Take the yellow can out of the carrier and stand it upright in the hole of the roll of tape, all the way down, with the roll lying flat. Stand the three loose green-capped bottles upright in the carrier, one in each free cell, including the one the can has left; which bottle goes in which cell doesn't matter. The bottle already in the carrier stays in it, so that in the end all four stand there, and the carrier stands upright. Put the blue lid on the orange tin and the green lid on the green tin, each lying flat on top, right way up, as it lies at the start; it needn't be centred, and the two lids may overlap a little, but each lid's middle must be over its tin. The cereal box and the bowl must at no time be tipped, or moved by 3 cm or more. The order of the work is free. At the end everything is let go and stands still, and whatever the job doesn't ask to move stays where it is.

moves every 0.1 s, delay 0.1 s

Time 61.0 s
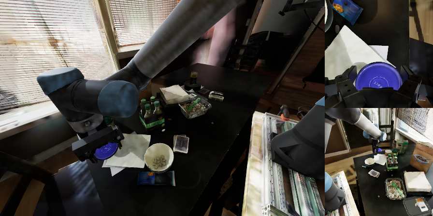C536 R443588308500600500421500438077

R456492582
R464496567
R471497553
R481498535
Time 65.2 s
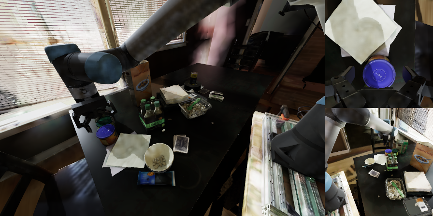C536 R431577331500600499421500438085

R505459492
R502475495
R501486497
R499493498
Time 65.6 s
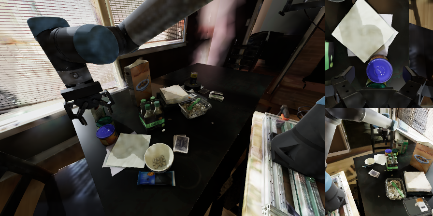C536 R432565329501600499421500438085

R499496499
R499498499
hold
hold
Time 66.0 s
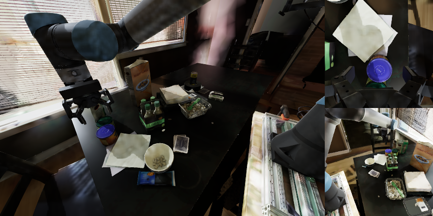C536 R432564329500600499421500438085

hold
hold
hold
hold
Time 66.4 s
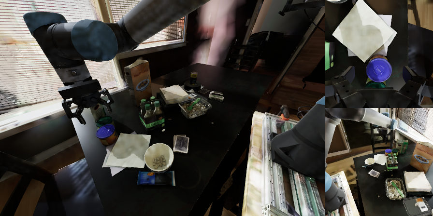C536 R432564329500600500422500438085

hold
hold
hold
hold
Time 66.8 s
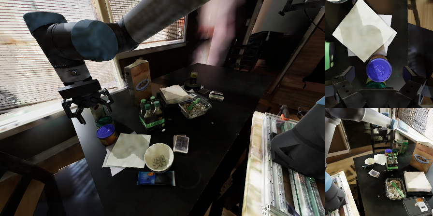C536 R432564329500600500422500438085

hold
hold
hold
hold
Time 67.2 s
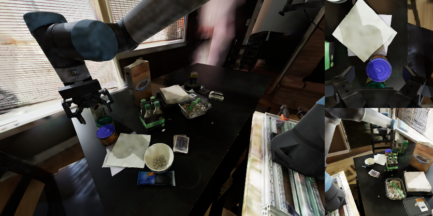C536 R432564329500600500422500438085

done
